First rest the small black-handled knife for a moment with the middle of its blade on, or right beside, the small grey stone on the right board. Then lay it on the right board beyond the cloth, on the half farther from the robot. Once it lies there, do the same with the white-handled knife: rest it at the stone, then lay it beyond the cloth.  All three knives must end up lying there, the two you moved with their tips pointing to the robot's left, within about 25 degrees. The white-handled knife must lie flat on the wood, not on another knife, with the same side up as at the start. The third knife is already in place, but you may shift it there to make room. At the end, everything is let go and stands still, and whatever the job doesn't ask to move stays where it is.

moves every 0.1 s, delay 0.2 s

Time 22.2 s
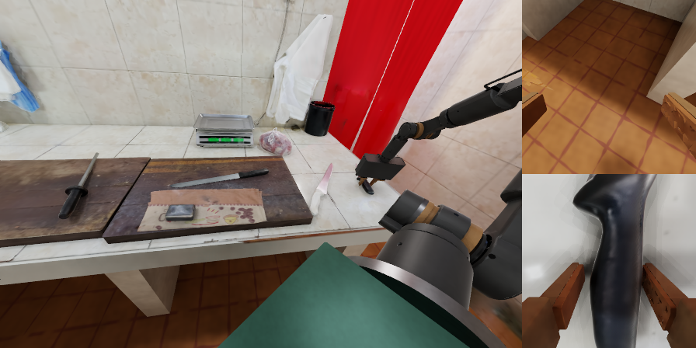C536 R624617402503598521599499487034e633496328 L337695264452568555577503564072e418649162 E460537

R500500500500500500470
R500500500500500500470
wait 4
R500488500
R500476500
R494459498500498500490
R487446495
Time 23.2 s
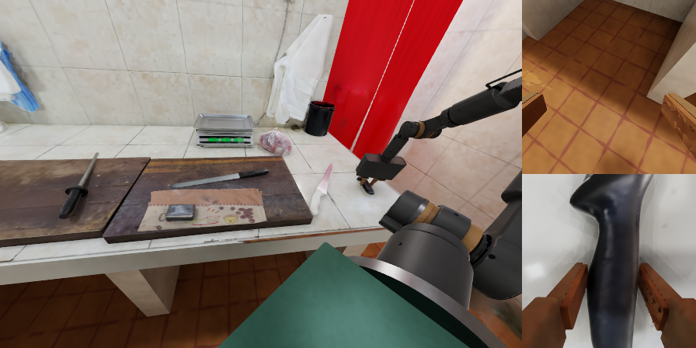C536 R624615400503598520599499487031e632495326 L337695264452568555577503564072e418649162 E460537

R472454489501494500490
R458465484501489500490
R448481479500486500490
R443494476501483500490
R441498475500481500490
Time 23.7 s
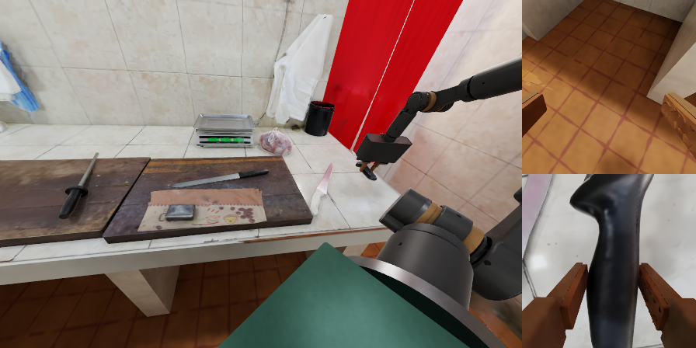C536 R609593395500598520600500499031e626486314 L337695264452568555577503564072e418649162 E460537

R440500474500480500490
R440501475500478500490
R440501473500476500490
R440501474500475500490
R441501475500475499490
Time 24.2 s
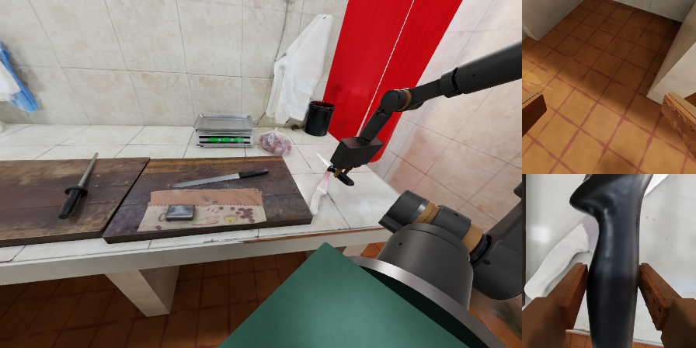C536 R576592381492598519593500536031e619481313 L337695264452568555577503564072e418649162 E460537

R440501474500475499490
R441500475500475500490
R440501474500475500490
R441502473499475500490
R441502473499476500490
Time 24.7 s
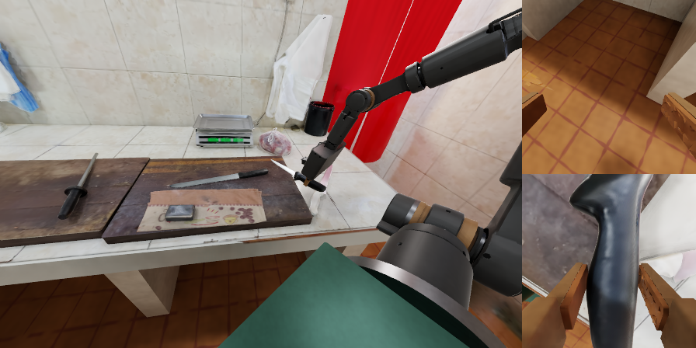C536 R543592368485598515566499576031e607477322 L337695264452568555577503564072e418649162 E460537

R440501474500477500490
R440501474500478499490
R440502474500479499490
R440504474500481500490
R441507474500483500490
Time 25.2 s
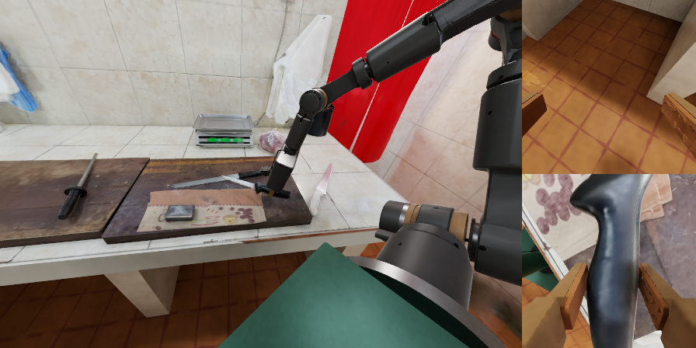C536 R511593354480598506527499596031e585476332 L337695264452568555577503564072e418649161 E460537

R444511475500486500490
R449515477500489500490
R464513483500493499490
R478510490
R489505495
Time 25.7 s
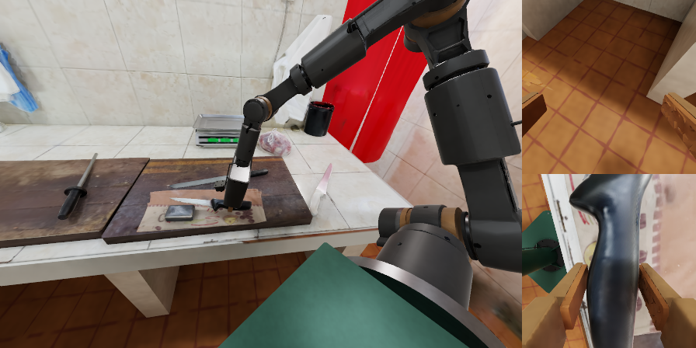C536 R481598341480598501501499600031e559479337 L337695264452568555577503564072e418649161 E460537

R497502499
hold
hold
R498506502
R496512504
R498511502
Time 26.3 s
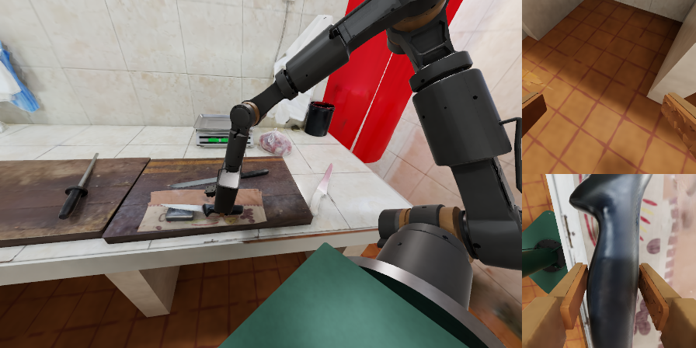C536 R477600340480598501499499600031e552481336 L337695264452568555577503564072e418649161 E460537

R500509501
R500507501
R500507500
R500504500
hold
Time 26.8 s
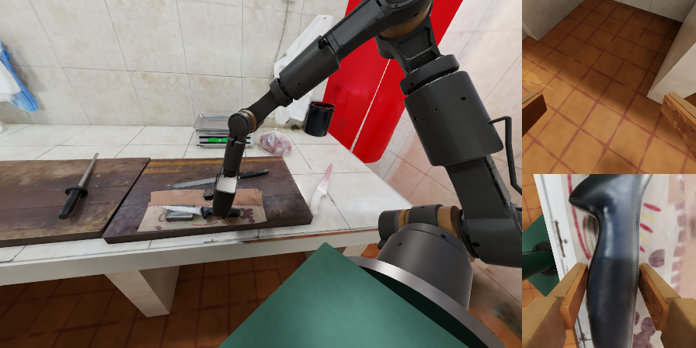C536 R475604340479598501499499600031e549483338 L337695264452568555577503564072e418649161 E460537

hold
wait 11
R499489502
R499478503
R494475517500499501490
R491476529
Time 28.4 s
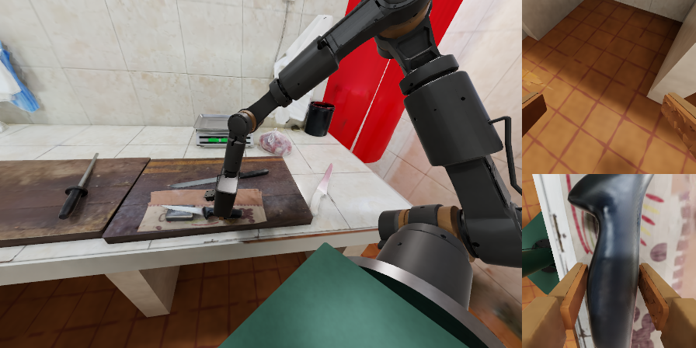C536 R476603341481598501499499600031e549483339 L337695264452568555577503564072e418649161 E460537

R487486544500497501490
R484496554500495501490
R483499559500496500490
R483500558500495500490
R483501557500494501490
